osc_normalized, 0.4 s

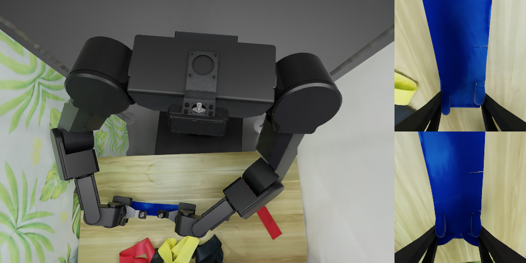R 457 -279 82, -1 -3 -100, 100 -8 0, 48. L 460 -25 76, -2 0 -100, -100 6 2, 48. Base. Camera 293 6 1028, -19 -2 -98, -8 100 0

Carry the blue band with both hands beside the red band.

[-0.052, 0.243, 0.115, -0.013, -0.020, -0.152, 0.90, 0.117, 0.234, 0.148, -0.014, -0.023, -0.140, 0.91, 0.000, 0.000, 0.000]
